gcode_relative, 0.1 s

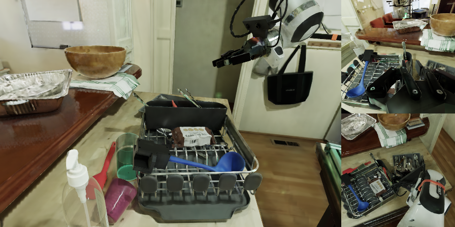R 533 -97 307, 74 57 -35, 58 -81 -10, 27. Camera 396 604 454, 36 -82 -45, -91 -42 4

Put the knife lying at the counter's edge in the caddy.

M2
